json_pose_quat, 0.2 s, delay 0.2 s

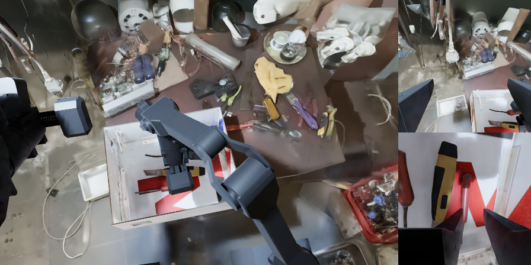R 279 10 83, -31 -1 -95, -94 -10 31, 24. L 355 222 391, 78 -1 -63, 1 -100 3, 86. Camera 67 -21 866, 39 -5 -92, -14 -99 0
{"right": {"position": [0.279, 0.010, 0.083], "rotation": [0.111, 0.732, -0.663, -0.113], "gripper": 0.024}, "left": {"position": [0.355, 0.222, 0.391], "rotation": [0.010, 0.903, 0.011, 0.430], "gripper": 0.086}}

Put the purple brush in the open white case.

{"right": {"position": [0.324, -0.066, 0.152], "rotation": [0.062, 0.829, -0.549, -0.083]}}
